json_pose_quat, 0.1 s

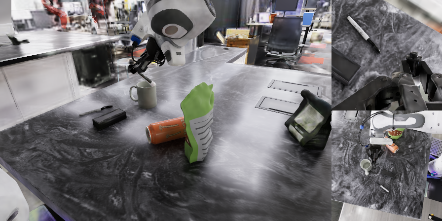R 533 208 184, -12 80 -59, 84 39 36, 17. Camera 37 -379 409, 66 59 -47, 65 -76 -3
{"arm": {"position": [0.533, 0.208, 0.184], "rotation": [0.264, -0.411, -0.792, -0.366], "gripper": 0.017}}

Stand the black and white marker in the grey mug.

{"arm": {"position": [0.568, 0.229, 0.213], "rotation": [0.355, -0.465, -0.716, -0.380], "gripper": 0.000}}
